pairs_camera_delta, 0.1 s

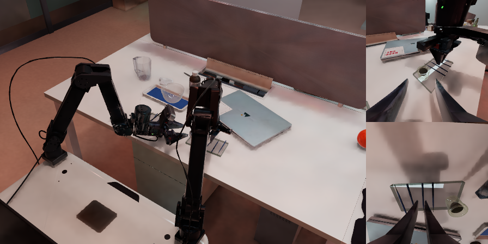R 104 68 1347, 0 78 62, -84 -34 42, 14. L 1 34 1366, 95 6 30, 20 62 -76, 56. Camera 940, 0 -78 -63

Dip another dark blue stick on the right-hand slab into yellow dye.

R: position x=-1 y=-3 z=+0 rotation rx=+0.6 ry=-0.5 rz=+0.1 grip=+1 | L: position x=+0 y=+0 z=+0 rotation rx=+0.0 ry=+0.1 rz=-0.1 grip=+1
